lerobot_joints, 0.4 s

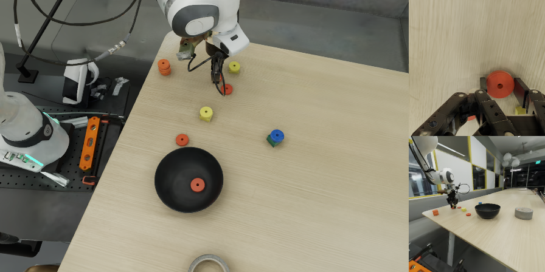R joints 19 18 7 -121 -4 139 30, 525 248 15, 0 0 -100, 4 100 -1, 36. Camera 536 -342 731, -4 46 -89, 100 9 0
{"j1.pos": 18.5, "j2.pos": 17.6, "j3.pos": 6.9, "j4.pos": -120.9, "j5.pos": -4.2, "j6.pos": 139.2, "j7.pos": 30.0, "grip.pos": 43}

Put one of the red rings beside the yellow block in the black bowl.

{"j1.pos": 14.1, "j2.pos": 7.6, "j3.pos": 6.2, "j4.pos": -126.6, "j5.pos": -1.8, "j6.pos": 135.2, "j7.pos": 20.8, "grip.pos": 0}
